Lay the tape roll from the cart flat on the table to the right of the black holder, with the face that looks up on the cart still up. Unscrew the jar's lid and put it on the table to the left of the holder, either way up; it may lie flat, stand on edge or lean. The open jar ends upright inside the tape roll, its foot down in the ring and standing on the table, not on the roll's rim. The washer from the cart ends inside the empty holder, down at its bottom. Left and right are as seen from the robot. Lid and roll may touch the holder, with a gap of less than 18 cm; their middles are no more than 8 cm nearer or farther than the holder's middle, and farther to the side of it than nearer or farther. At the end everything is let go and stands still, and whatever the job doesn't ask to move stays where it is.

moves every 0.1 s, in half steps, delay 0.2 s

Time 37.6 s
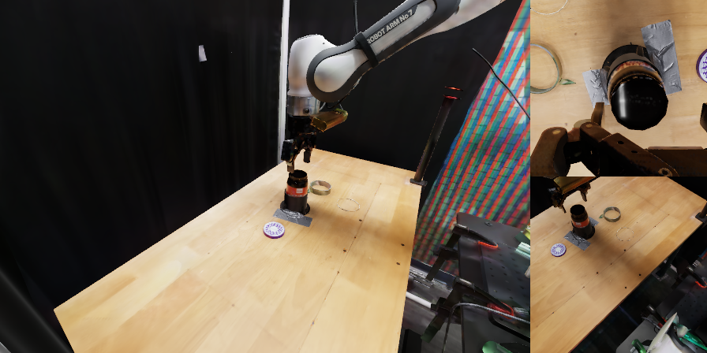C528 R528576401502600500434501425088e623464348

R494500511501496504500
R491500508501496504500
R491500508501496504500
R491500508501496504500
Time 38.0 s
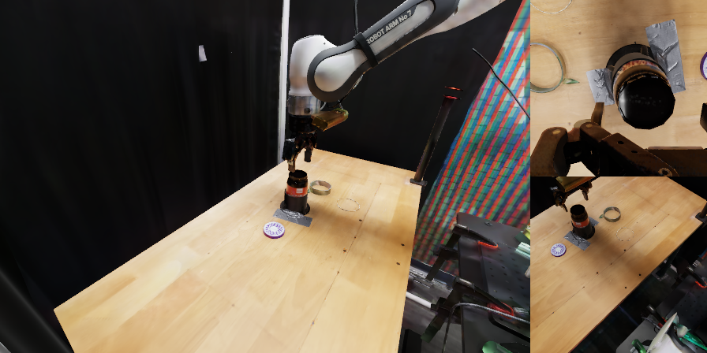C528 R528576403502600500434501424088e624464349

R494500506
R496502505
R497502501
hold
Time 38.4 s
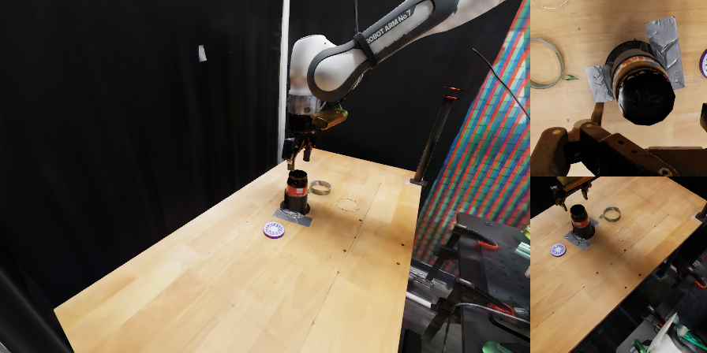C528 R528576403500600500435500424088e624464349

hold
hold
hold
hold
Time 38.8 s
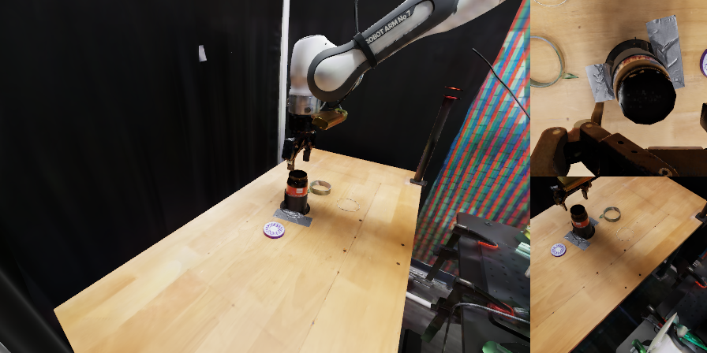C528 R527576404499600500436500423088e624464349

hold
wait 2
R499532504
R496562505
R496568505
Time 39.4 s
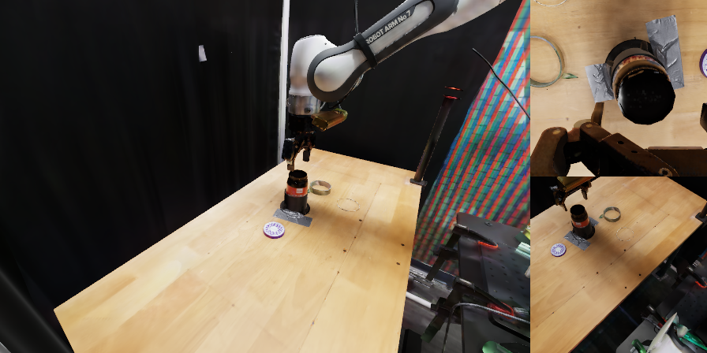C528 R527576403500600501436500423088e623464349

R494578506
R492576506
R492560504
R492546504
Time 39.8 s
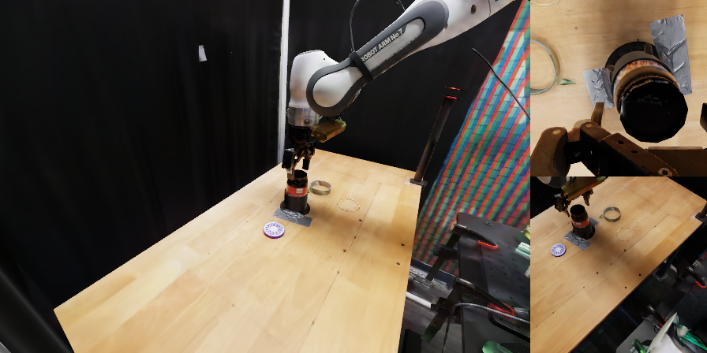C528 R528585404500600501436500423088e621467350

R492526504
R492514504
R492508504
R492506504
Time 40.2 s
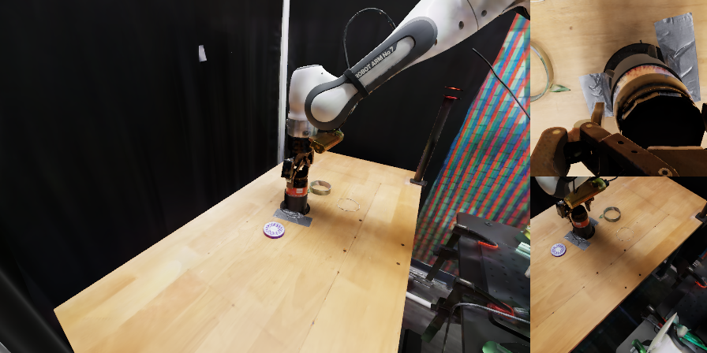C528 R528592404500600500436500423088e619470351

R492506504500500500460
R492506504500500500460
R492506504500500500460
R492506504500500500460
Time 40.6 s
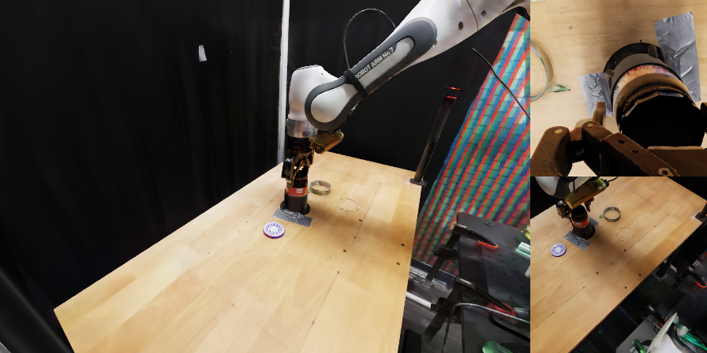C528 R528592404500600500436500423081e619470351

R492506504500500500460
R494506504500500500460
R494506504500500500460
R495506503
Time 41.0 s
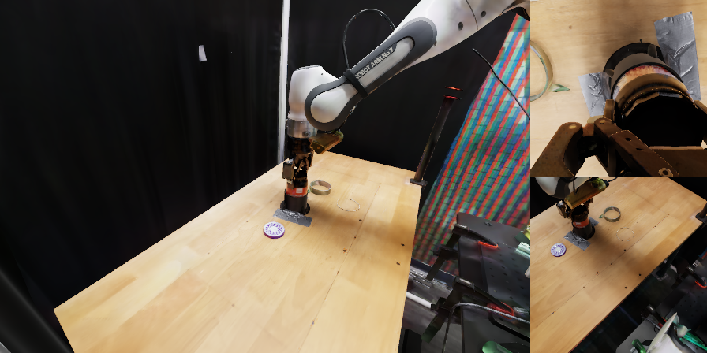C528 R528592404500600500436500423071e619470351

R495506503
R495506503
R495506503
R501486496
R509468490
R509432490
R510398489
R512360489
R512336489
R532354511501500503490
R553386530504500506490
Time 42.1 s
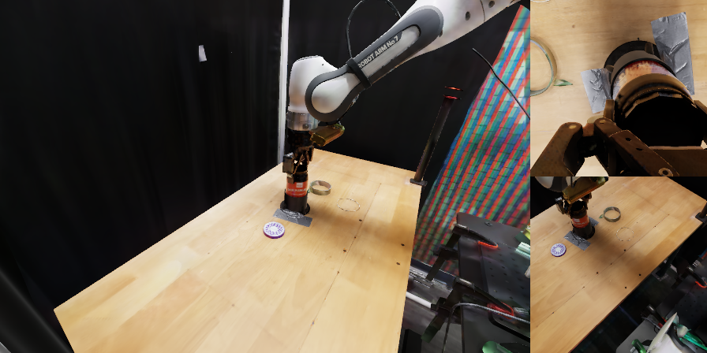C528 R527585404499600501436500423071e621467350

R562424537504500508490
R577456546506500508490
R582474552507500511490
R583480550509498511490
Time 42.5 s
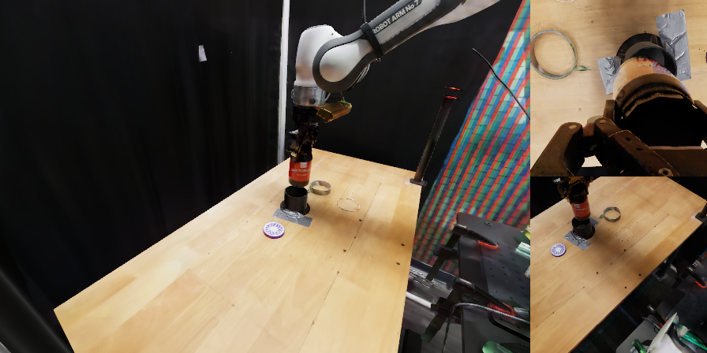C528 R531571409497600503436500424071e627461348

R584478551508498513490
R583474550508498513490
R579472547508498513490
R580478545510498516490
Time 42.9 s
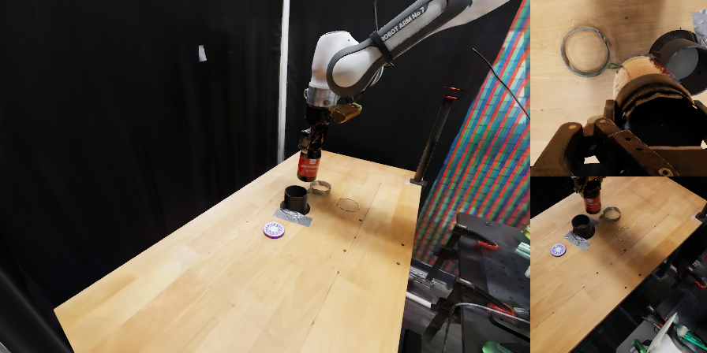C528 R540573419493599507435501424071e631458349

R577484542511498516490
R573488534511498516490
R555484518509498511490
R540490500507498511490
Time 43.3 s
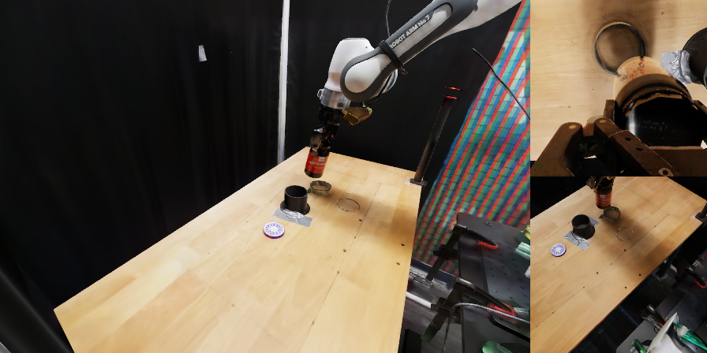C528 R550575429487598512435501424071e636456351

R525494487507498511490
R518498483507498511490
R518498483505498510490
R516494484505498510490
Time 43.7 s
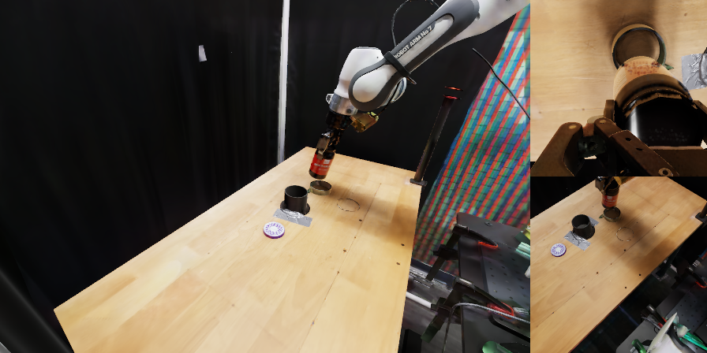C528 R555579432483597516435501424071e637456352

R513490487505498510490
R510488489504498508490
R509488490504498508490
R507490492504498508490
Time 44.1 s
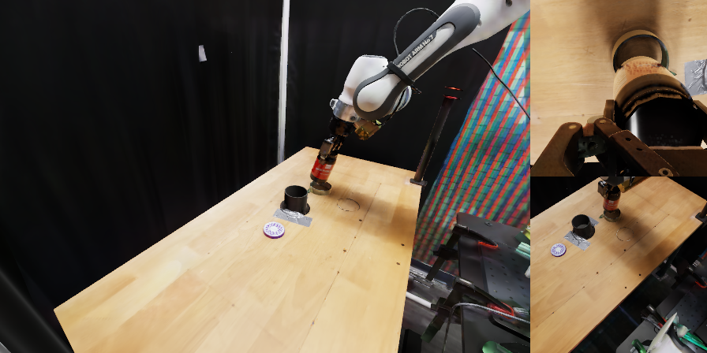C528 R557583431480596518435501424071e637456352

R504488493504498508490
R502484492504498508490
R502480494502496507490
R499476496503496505490
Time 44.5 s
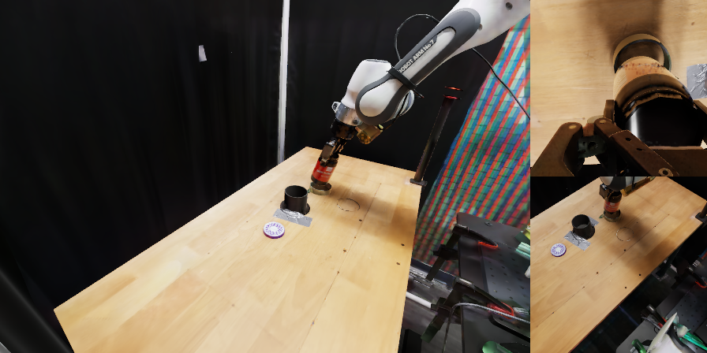C528 R558585431479596519435501424071e637456352

R499474496
R499474496
R502476494
R504478493
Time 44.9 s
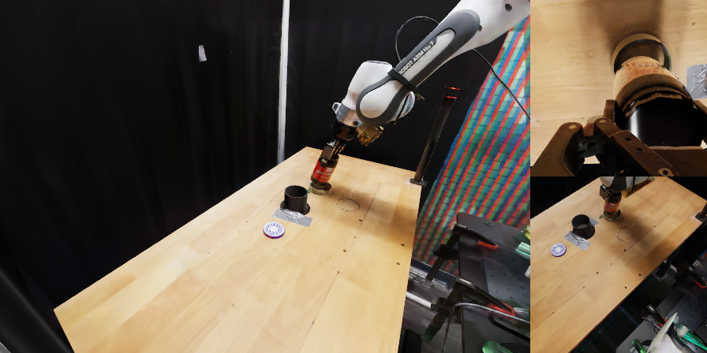C528 R558585431478596519435500424071e638456352

R506482494
R506490494
R504496495
R503502497
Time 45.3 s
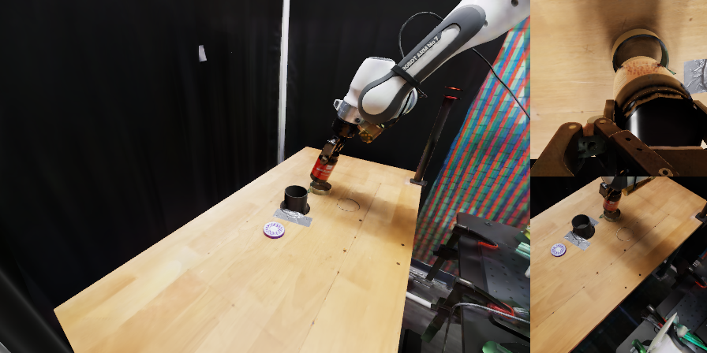C528 R558582431476595520436500423071e639455351

R500504500
R499504502
R497502503
R497502503
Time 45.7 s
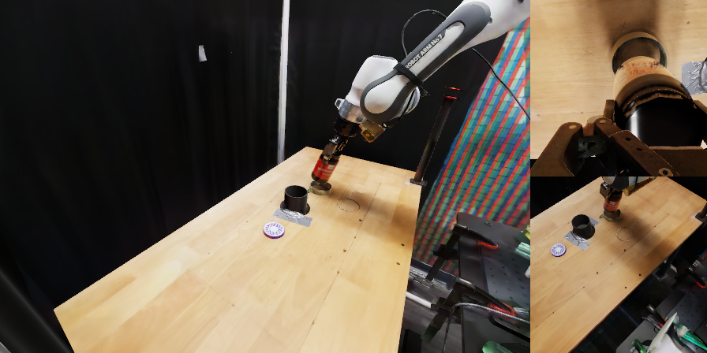C528 R559582430476595520436500423071e640454351

R496522505
R496542505498500499490
R497548503
R499548504
R500536500
R503526499
R506516496500502500490
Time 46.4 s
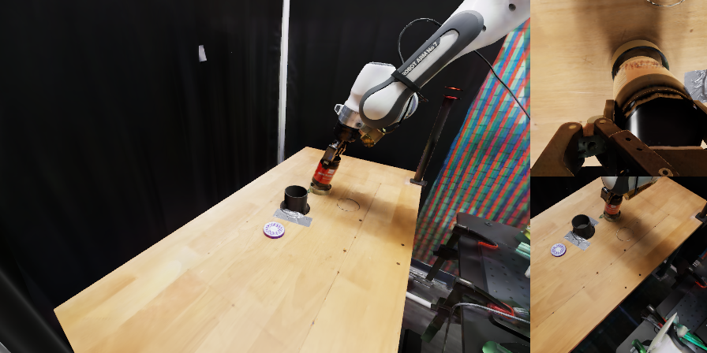C528 R560587429477596519436500423071e638455352

R506512494499502497490
R503512497492502491490
R497512501488502486490
R491514510483502480490
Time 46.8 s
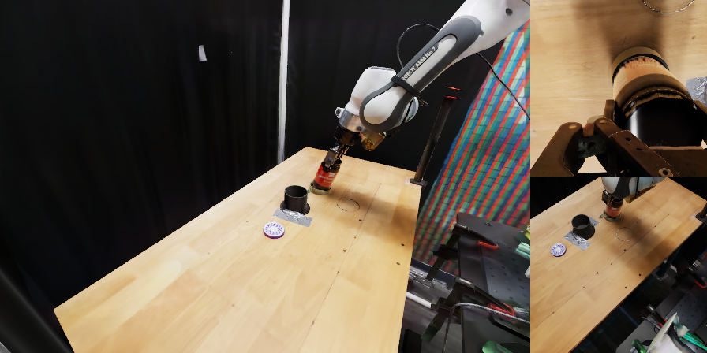C528 R561589428478596518436500423071e638456353

R481514519482502477490
R479516525486502479490
R479524527490502480490
R479528525490502480490
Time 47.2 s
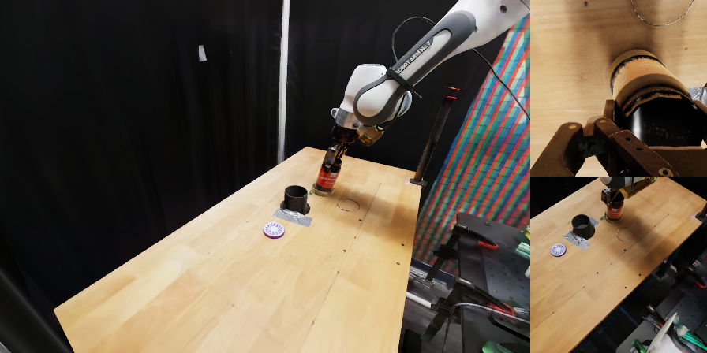C528 R561589427485598509437498423071e637457354

R482530522492504480490
R485530520493504483490
R487530521495504484490
R490526518496504486490
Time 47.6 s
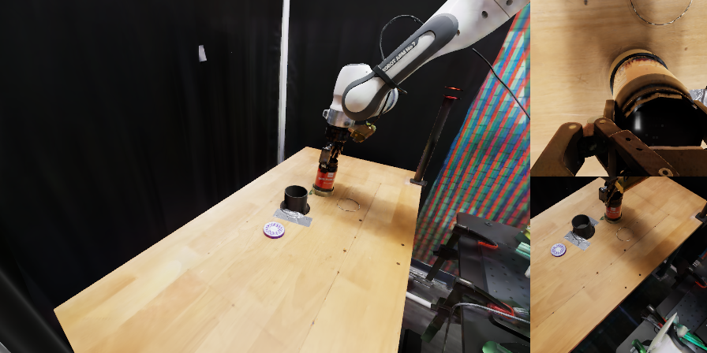C528 R559591429491600503437497422071e634461357

R493520515500504487490
R496516513501504490490
R497512510501504490490
R499510510501504492490
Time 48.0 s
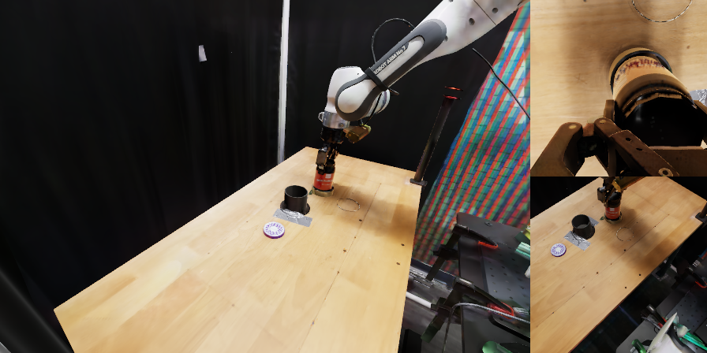C528 R558593430494600501437497422071e632464359

R499510510502504492490
R499510508502502492490
R498510506
R501508503
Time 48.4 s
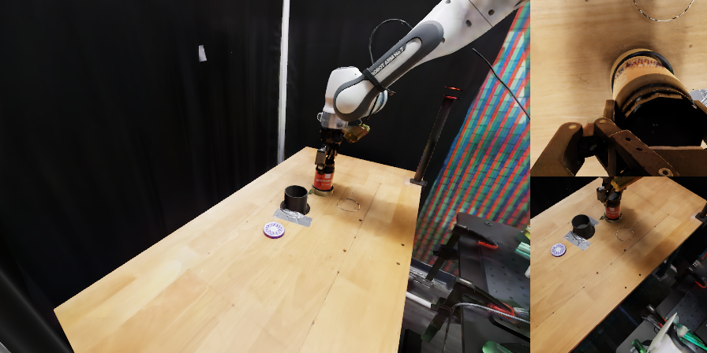C528 R557593430496600501436498423071e631465359

R501508503
R504508501
R504508499
R504508499
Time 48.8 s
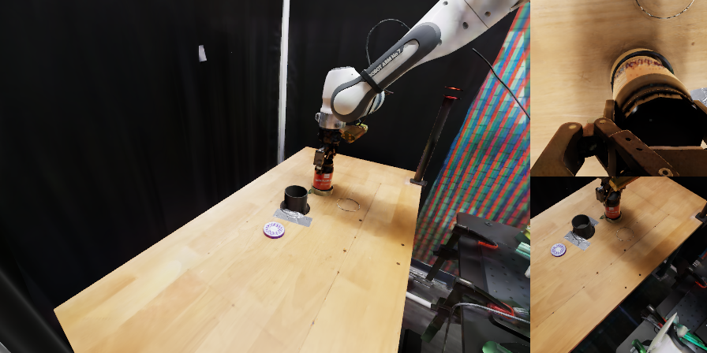C528 R557593431498600502436500423071e629465359

R504508499
R504508499
R504508499500500500517
R504508499500500500517
R504508499500500500517
R503506499500500500511
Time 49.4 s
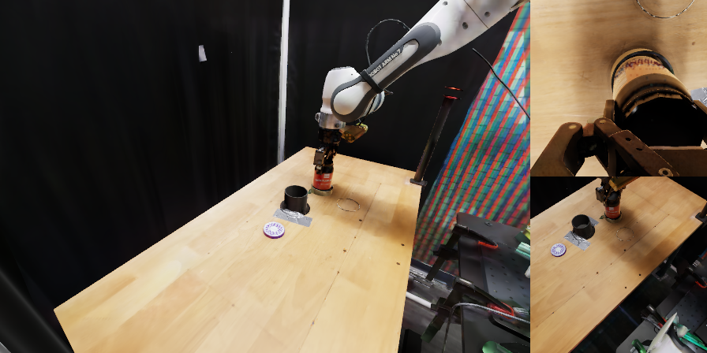C528 R557593431498600502436500423074e629466359

hold
R494492498
R494490498
R494492498
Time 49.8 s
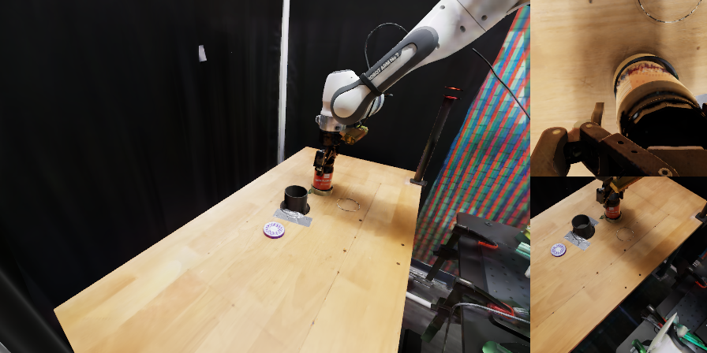C528 R558595431499600501436501424088e629466359

R497492497
R497492495
R500494494
R500494494
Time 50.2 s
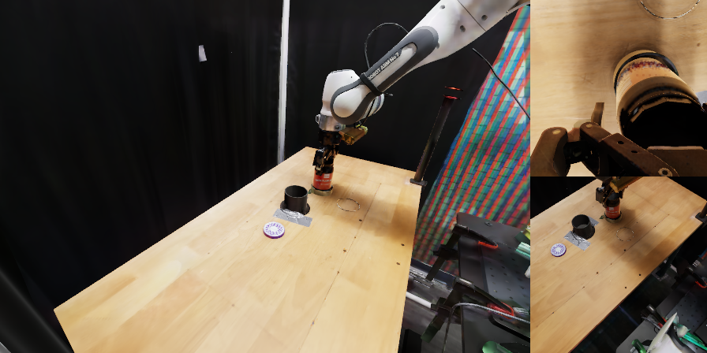C528 R557595432499600502436501423088e629466359

R503452497
R504408495498500499500
R521376486495502496500
R537360476494502494500
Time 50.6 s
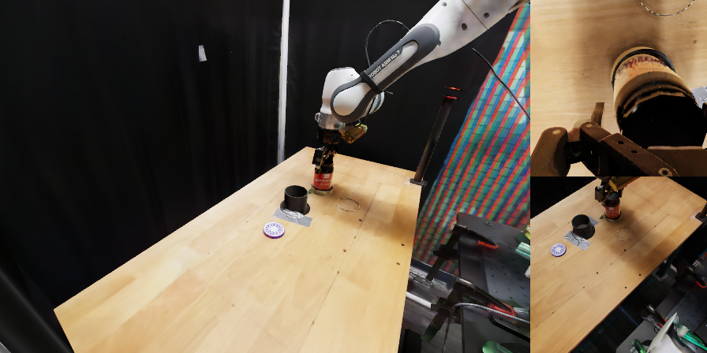C528 R556592432498600502436500423088e630465358

R562396464492506491500
R584442454492508491500
R600484444491510489500
R582506455492508491500
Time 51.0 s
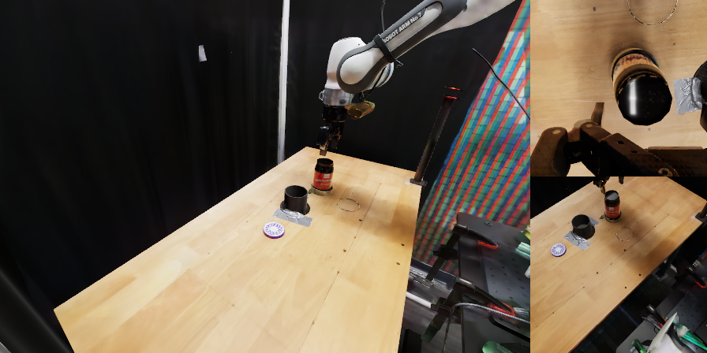C528 R559574429499600500435500424088e636457353

R583510453492506491460
R585506452492508491460
R593504446492508491460
R575500457494506494464
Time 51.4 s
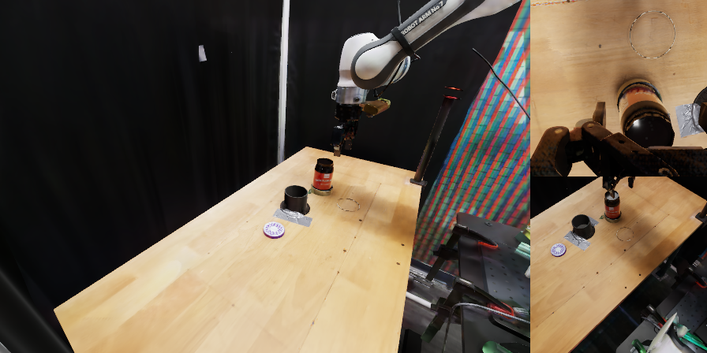C528 R570573423503600497433500426081e642452349

R578500456494506494473
R583502453494506494483
R593508448492506491492
R574506459494504494500
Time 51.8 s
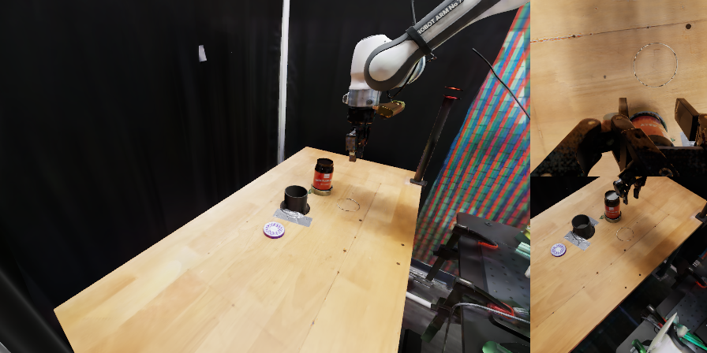C528 R580574417506600494431500427044e646449345

R576506460494504494500
R579506456494504494500
R589508451494504494500
R573504463495504496500
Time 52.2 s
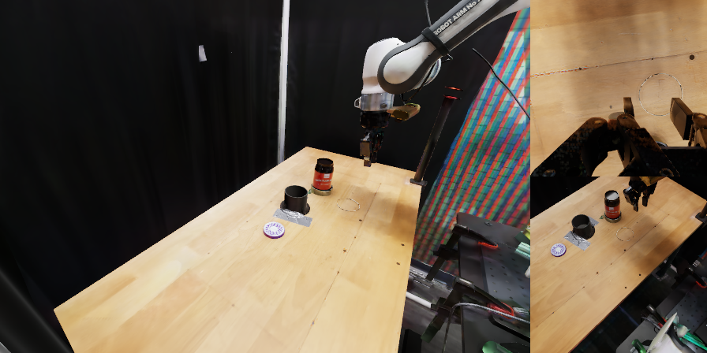C528 R590576411510599490430500429041e651446342

R574504461495504496500
R579506458495504496500
R587508453494504494500
R569506464495502496500
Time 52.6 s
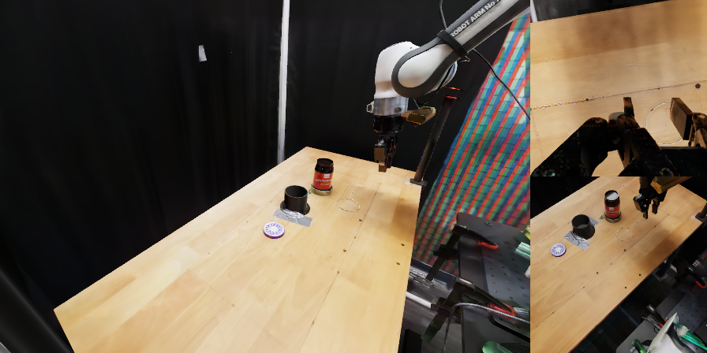C528 R600578405513598487428500430041e655444339

R573506465495502496500
R577506464495502496500
R589510460493502496500
R569506470
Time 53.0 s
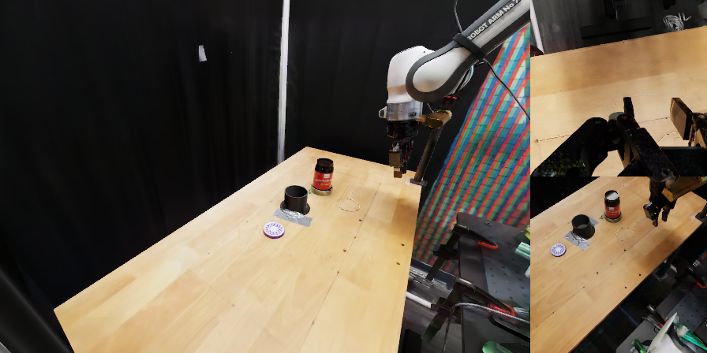C528 R610580399516597484427500431041e659443336

R573506471494502498500
R578508475494502498500
R591512473493502496500
R572508479
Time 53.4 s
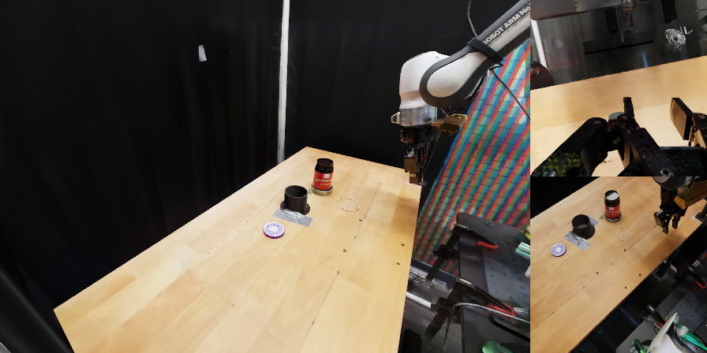C528 R619582395518596481426501433041e662442334

R575508484494502498500
R578510487494502498500
R590514487492504498500
R570510491494502500500
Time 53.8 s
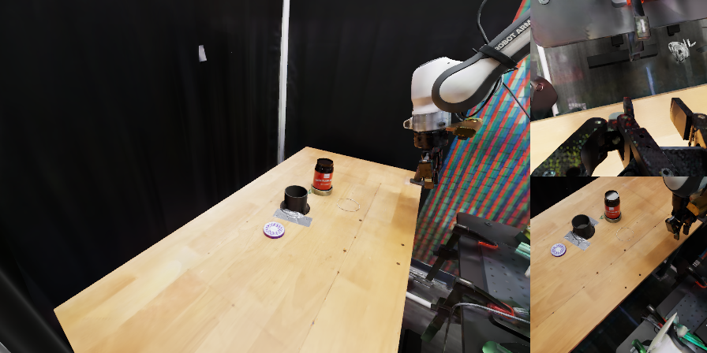C528 R632585391521595477425501434041e665441333

R573512494494502500500
R578514500494502500500
R590518502492504498500
R568516503
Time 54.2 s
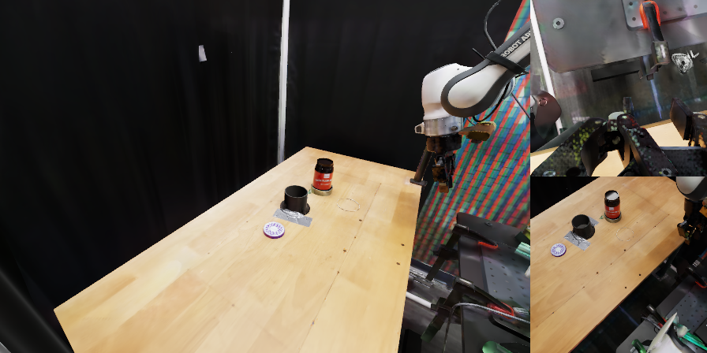C528 R642587390523594474423501436041e667441333

R572520505494504498500
R576524506494502498500
R588530508492502498500
R572526506494502498500
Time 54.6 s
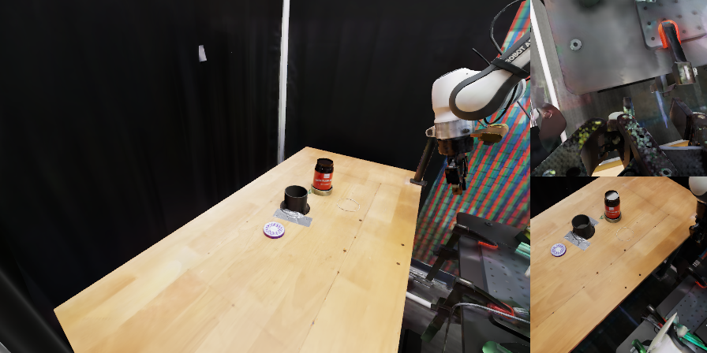C528 R654589389525592470422501438041e669441334

R573530507492504498500
R576534506492504498500
R587540505491504495500
R570532506492502498500
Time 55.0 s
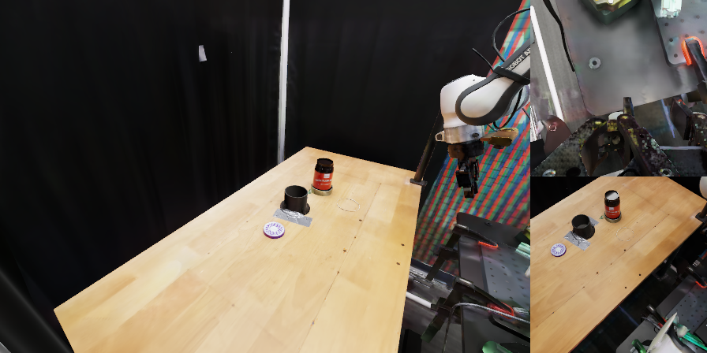C528 R665592389526591467420501440041e669441337

R567544501491502495500
R564554498489502494500
R568562497488502492500
R559554500489502494500
